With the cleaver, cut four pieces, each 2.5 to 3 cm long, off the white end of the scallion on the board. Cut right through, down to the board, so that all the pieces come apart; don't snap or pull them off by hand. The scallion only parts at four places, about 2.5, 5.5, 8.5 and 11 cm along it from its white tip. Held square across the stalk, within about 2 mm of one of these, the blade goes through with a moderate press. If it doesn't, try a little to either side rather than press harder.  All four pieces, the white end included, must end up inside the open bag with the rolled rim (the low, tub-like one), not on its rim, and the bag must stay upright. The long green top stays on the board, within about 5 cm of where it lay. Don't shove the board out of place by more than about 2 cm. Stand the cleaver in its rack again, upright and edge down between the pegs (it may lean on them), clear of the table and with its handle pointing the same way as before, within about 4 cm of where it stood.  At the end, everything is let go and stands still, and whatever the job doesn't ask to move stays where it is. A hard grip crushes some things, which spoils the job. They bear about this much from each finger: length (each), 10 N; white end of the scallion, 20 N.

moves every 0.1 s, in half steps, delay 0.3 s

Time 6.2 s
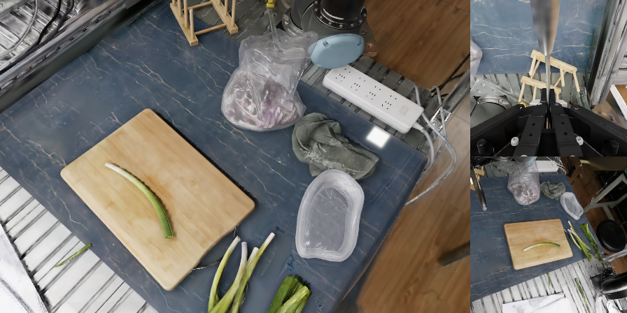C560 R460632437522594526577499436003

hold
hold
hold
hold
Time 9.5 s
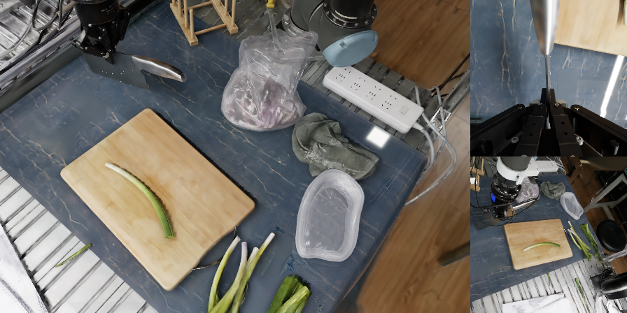C560 R440655389494600498546504589003

R503530400491398518497
R506528403492400519497
R508526407492404519497
R510524411494408521497
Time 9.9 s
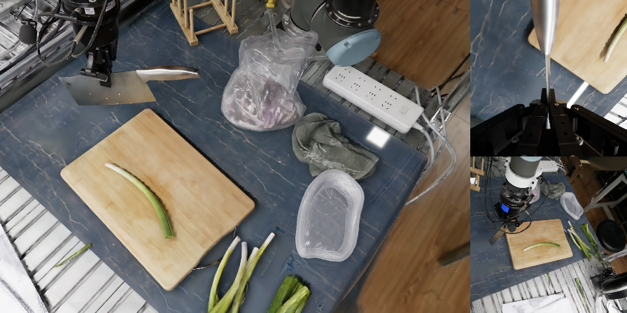C560 R440658377490599490503510599003

R512522415494412521497
R514520419497416520497
R516518423497420520497
R516516429497424520497
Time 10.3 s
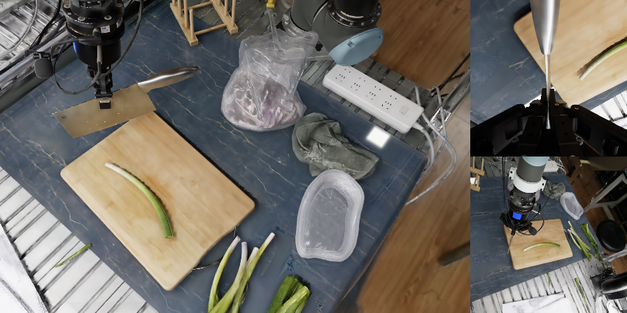C560 R440661366487598483464512593003

R517514434497430520497
R518512440498436519497
R515512446499442517497
R516510451499450517497
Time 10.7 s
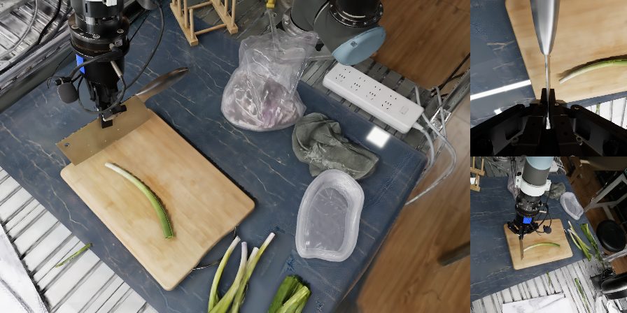C560 R442663357485596477435508576003

R514510457499456514497
R512508466498464512497
R511506473500472510497
R508506481499480507497
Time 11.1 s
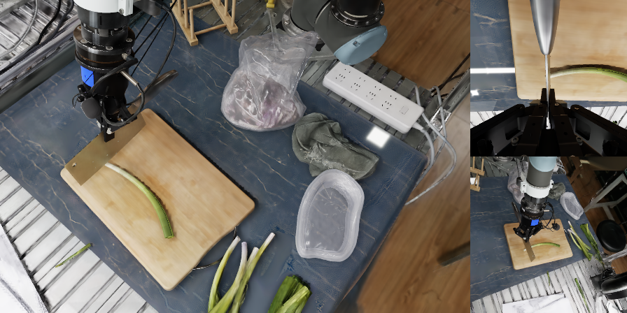C560 R444664351484595472419503559003

R506504487500486503497
R505504491500492503497
R504504495
R503502497
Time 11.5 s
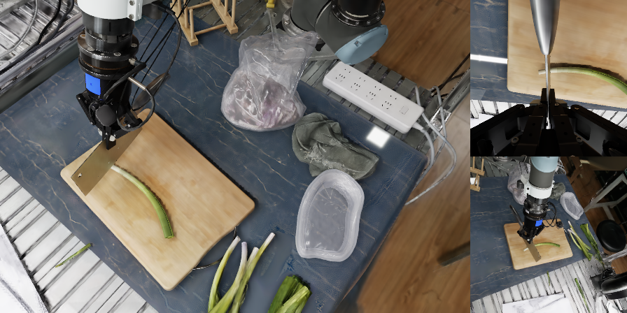C560 R445664348483594470413500550003

R501502498
R501502498
hold
hold
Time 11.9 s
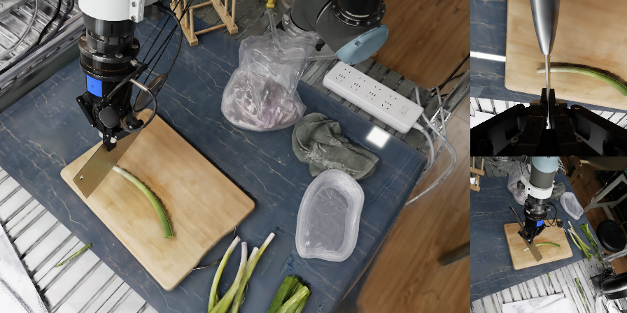C560 R445664347483594470412500548003

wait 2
R499502502
R499504502
R499506502
R499506502500498500497
R499508502
R496508502
R497506500
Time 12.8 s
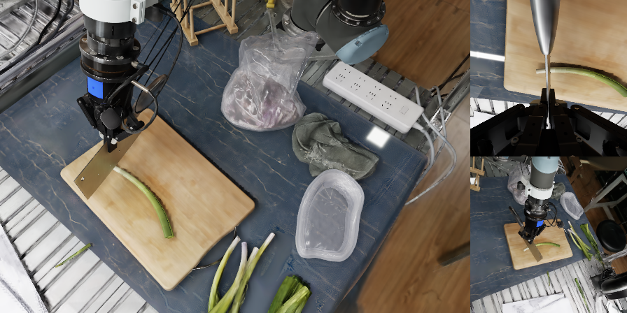C560 R445665347483594470412500548003

R497506500
R500506500
R500506500
R500506500
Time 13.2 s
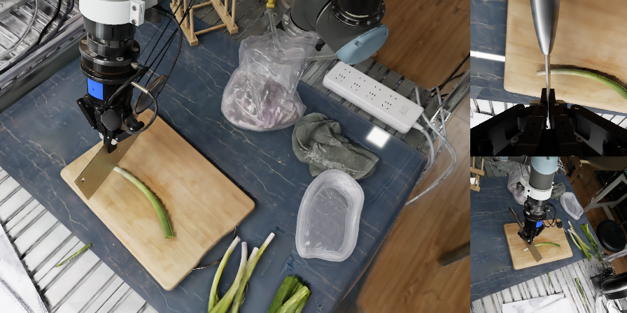C560 R445666347483594470412499547003

R500506500
R500508500
R500508500
R500508500
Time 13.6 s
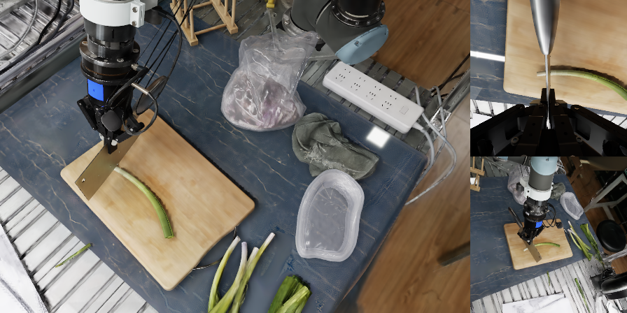C560 R445667347483594470412499547003

R500508500
R500508500
R500508500
R500508500
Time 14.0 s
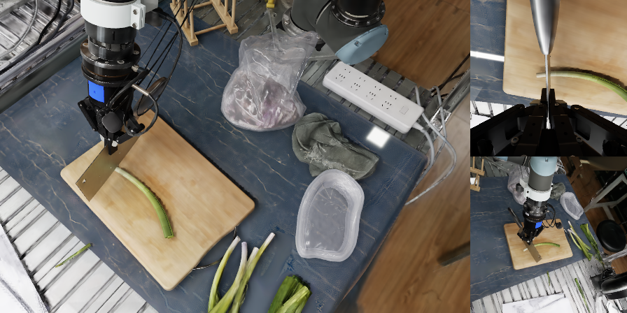C560 R445668347483594470412499547003

R499510502
R499508502
R499508502
R499508502
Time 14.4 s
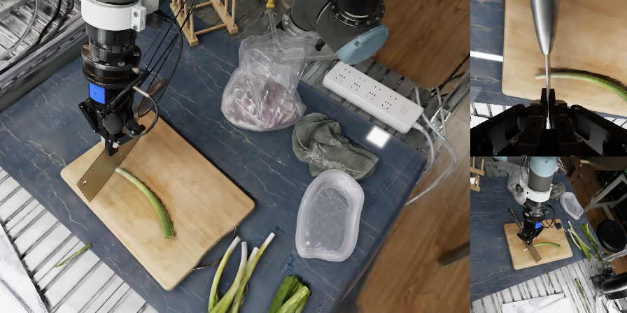C560 R445669347484594470412500547003

R500508500
R500508500
R500508500
R500508500
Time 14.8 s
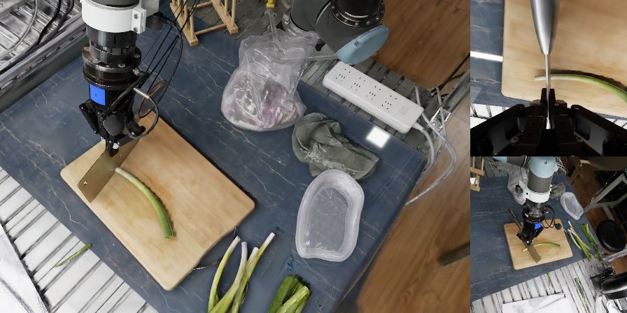C560 R445670347484594470412500547003

R500508500
R502510501
R500500500
hold
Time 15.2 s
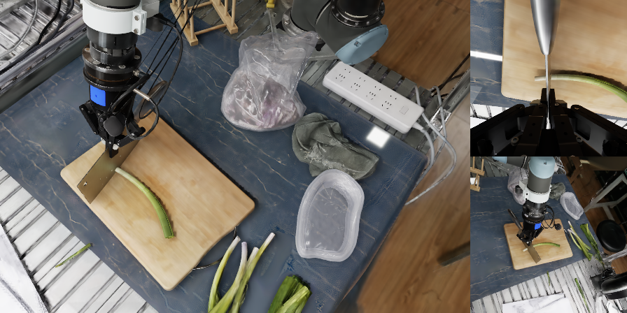C560 R444670347483594470412499547003

R502498501
R502496501
R500494500
R500494500
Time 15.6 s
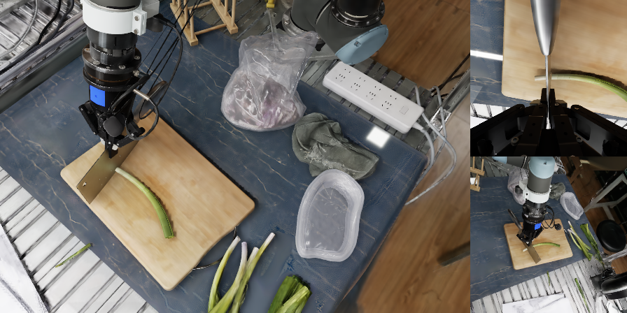C560 R444670347483594470412499547003

R501492498
R500490497
R503490497
R504490495
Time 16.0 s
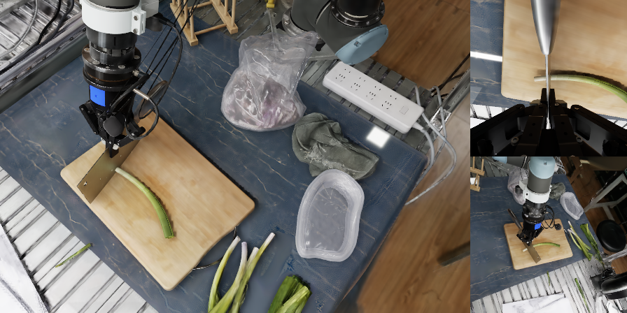C560 R445670347484594470412500547003

R507490495
R507488495
R507490495
R503476497
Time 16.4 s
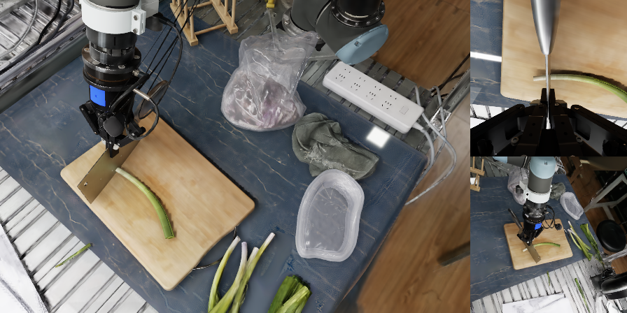C560 R445670347484594470412500547003

R501464498
R501466498
R498472499
R498480499
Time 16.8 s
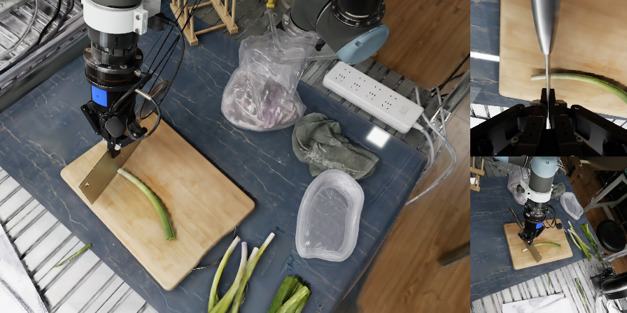C560 R446669346484594470412500547003

R498486499
R498490499
R498492499
R498492499
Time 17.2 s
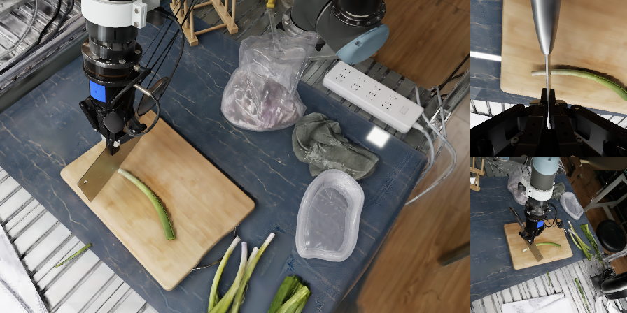C560 R446666346484594470412500547003

R500494500
hold
hold
hold
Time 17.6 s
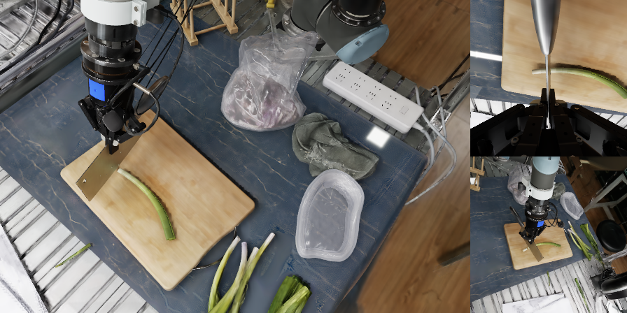C560 R446665346484594470412500547003

hold
R513504493500508500497
R541504481500520500497
R553506476500528500497
R548506479501524498497
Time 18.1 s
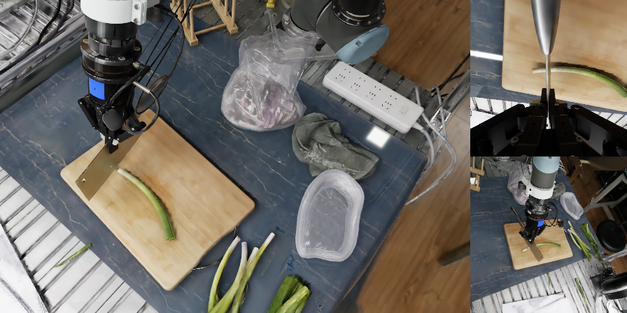C560 R446665346483594470412500547003

R534504486500518500497
R521504493500510500497
R510502498
R506502499
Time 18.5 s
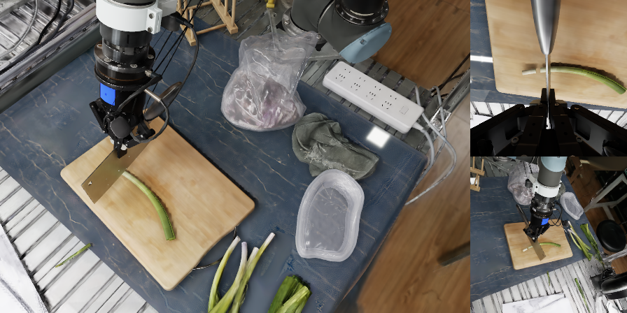C560 R451665344481594472417500556003

hold
hold
R500504500
hold
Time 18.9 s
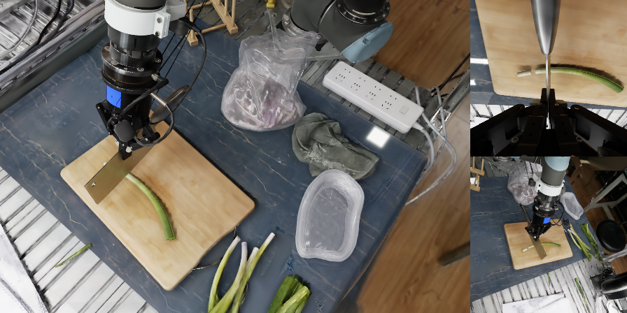C560 R453665343480594472418500557003

R500504500
R500506500
R500508500
R500510500
R500510500
R500512500
R500510500
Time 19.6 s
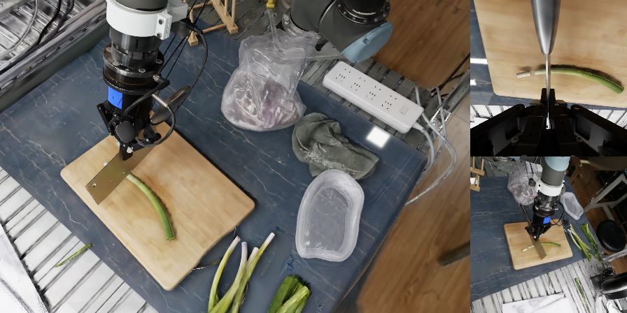C560 R453666343480594472418499558003

R500508500
R499508502
R499510502
R499510502
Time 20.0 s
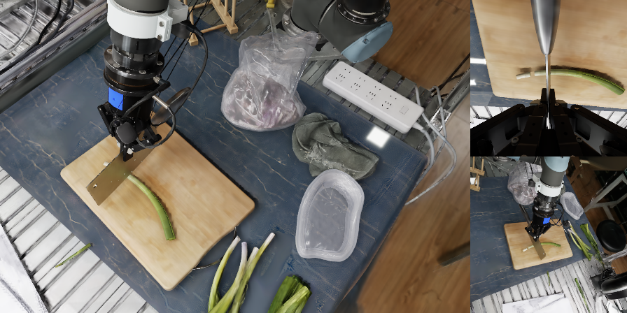C560 R453667343480594472418500558003

R500510500
R500508500
R500508500
R500508500
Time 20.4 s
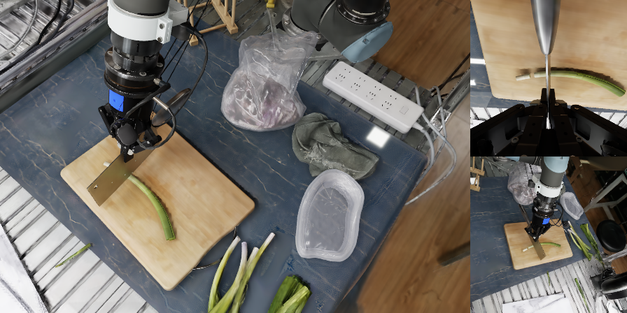C560 R453668343480594472418500557003

R500506500
R500508500
R500508500
R498506499
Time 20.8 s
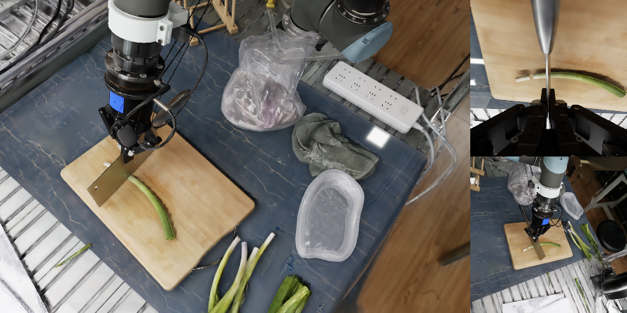C560 R453669343480594472418499557003

R500508500
R500508500
R500508500
R500508500
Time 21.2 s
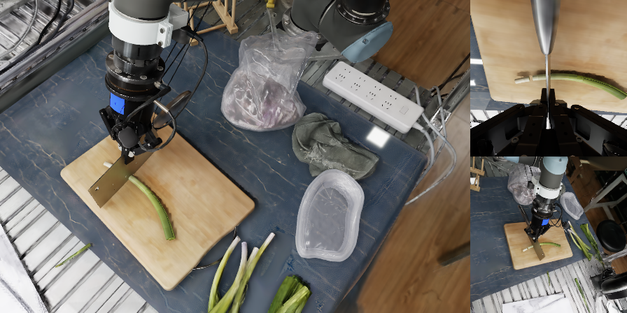C560 R453670343480594472418500557003

R500506500
R500506500
R500508500
R500500500
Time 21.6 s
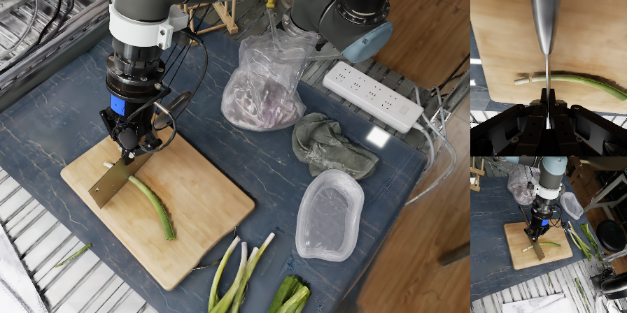C560 R453670343480594472418499557003

hold
R502498501
R502496501
R500494500
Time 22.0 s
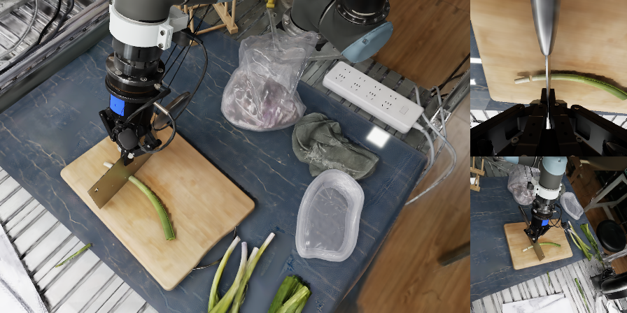C560 R452670343479594472418499557003

R500494500
R501492498
R500490497
R503490497
R504490495
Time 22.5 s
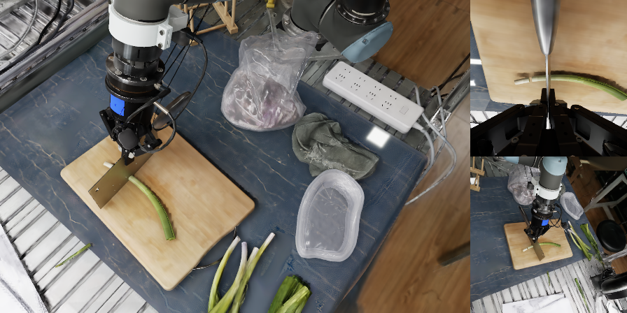C560 R453670343480594472418500557003

R505490494
R506488492
R505490494
R504476495
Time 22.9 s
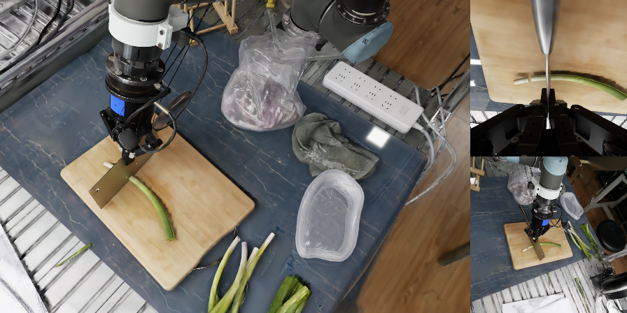C560 R453670343480594472418500557003

R501464498
R500466497
R498472499
R498480499
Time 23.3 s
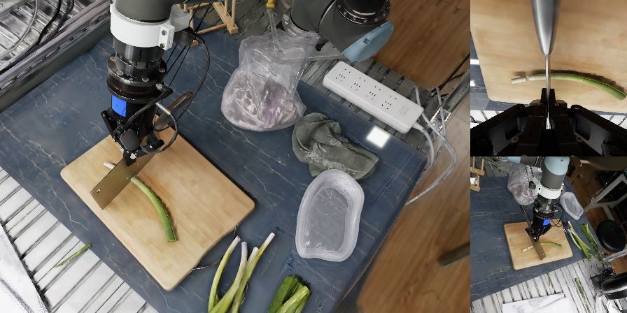C560 R454669342480594472418500557003

R498486499
R498490499
R498492499
R500492500
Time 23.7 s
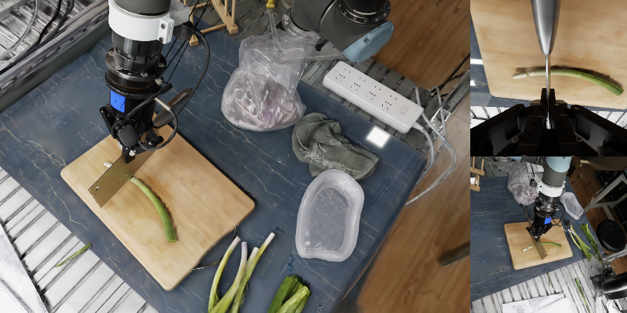C560 R454666342480594472418500557003

R500494500
hold
hold
hold
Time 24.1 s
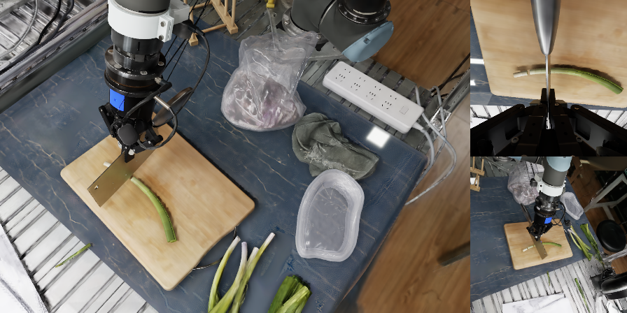C560 R454665342480594472418500557003

R508502493500504500497
R525504482500516500497
R542504470500526500497
R548504466500528500497
R540506476501522498497
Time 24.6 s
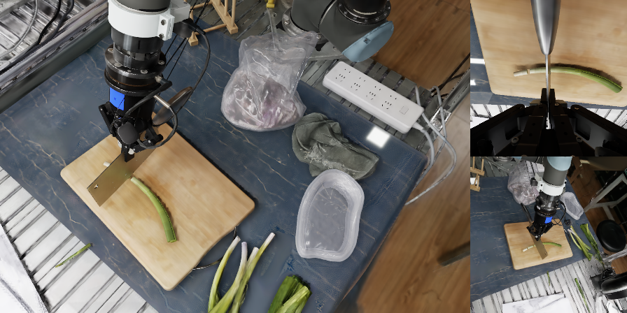C560 R454665342480594472419500558003

R527504483500514500497
R515504491500508500497
R508504496
R504504498
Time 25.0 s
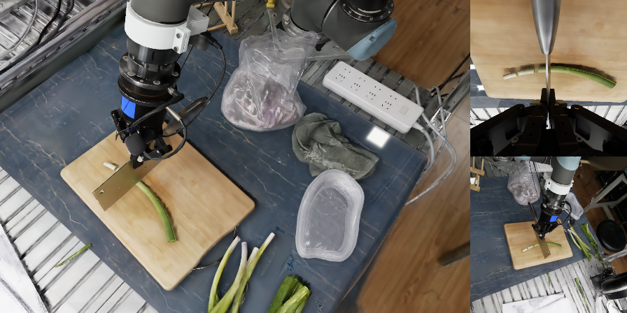C560 R459665338477594475425500566003

R502504501
hold
hold
hold
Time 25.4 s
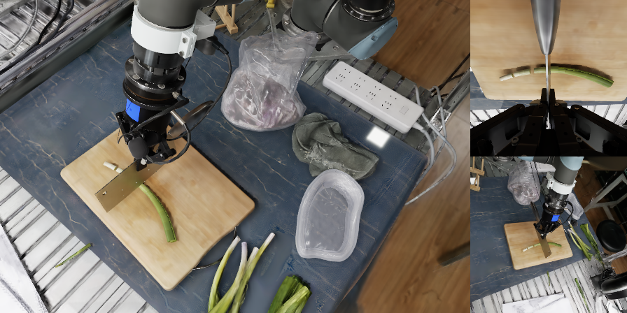C560 R460665337476594475426500568003

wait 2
R499502502
hold
R500504500
R500506500
R500508500
R500510500
R501510498
R501510498
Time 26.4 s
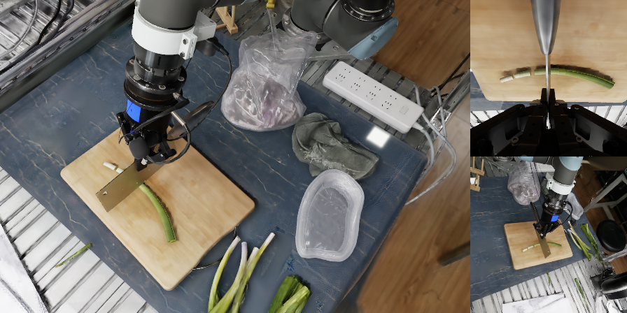C560 R460666338476594475426500568003

R501510498
R501510498
R501510498
R501510498
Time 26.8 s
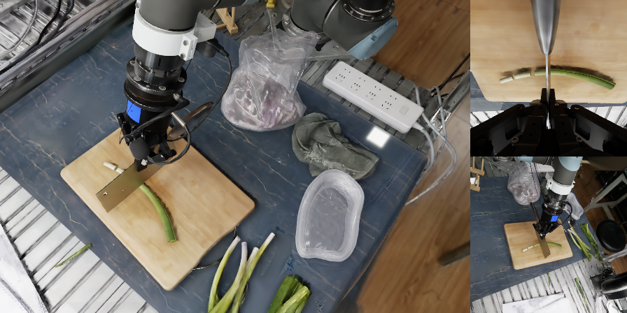C560 R460667338476594475426500568003

R501512498
R501512498
R501512498
R501512498
